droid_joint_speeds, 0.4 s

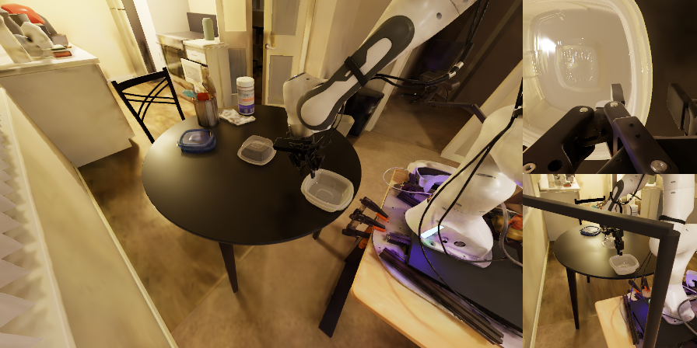R joints 9 13 1 -134 5 128 99, 420 90 72, -33 -1 -94, 94 -2 -33, 40. Camera 252 612 555, 44 -58 -69, -79 -62 2

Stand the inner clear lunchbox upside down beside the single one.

[0.00, -0.01, 0.00, -0.01, 0.00, 0.00, 0.00, 0.54]
